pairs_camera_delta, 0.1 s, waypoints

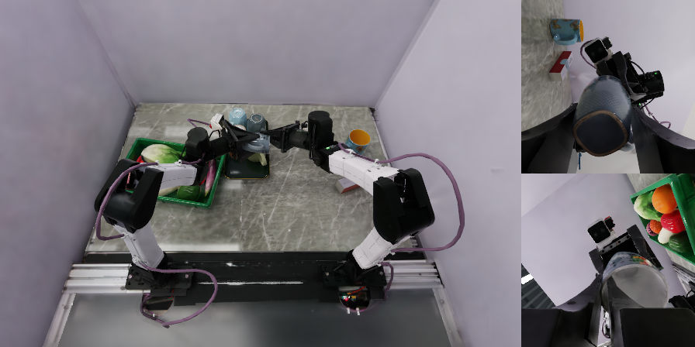R 14 -129 797, -81 -30 50, -4 89 46, 9. L -19 -104 807, 87 -40 28, 2 -54 -84, 65. Camera 863, 2 -51 -86

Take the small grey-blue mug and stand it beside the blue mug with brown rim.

R: position x=+1 y=-2 z=-3 rotation rx=+0.3 ry=+0.2 rz=+0.0 grip=-9 | L: position x=+1 y=+2 z=+0 rotation rx=+0.6 ry=+0.2 rz=+0.5 grip=-41
